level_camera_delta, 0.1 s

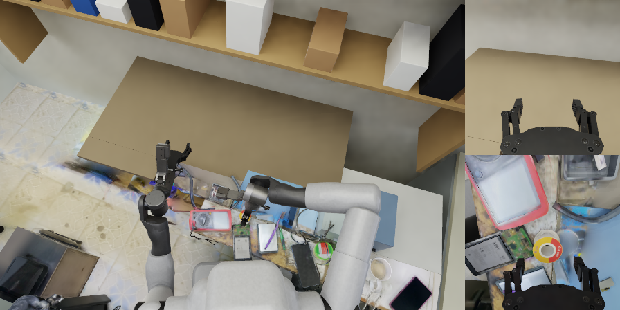R 56 1168 296, -8 100 2, 31 0 95, 72. L -207 983 514, 13 24 96, 99 0 -14, 72. Camera 1245, 0 90 43, 100 0 0

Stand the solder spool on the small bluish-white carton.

R499507501500500500500
